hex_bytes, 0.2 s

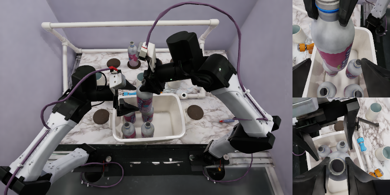R -12 450 307, -87 47 15, 17 1 98, 26. L -43 525 296, 97 20 14, 15 -1 -99, 92. Camera 855, 0 87 49, 100 0 0

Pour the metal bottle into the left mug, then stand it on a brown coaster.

800800800800800800CB685381792180A81280801D
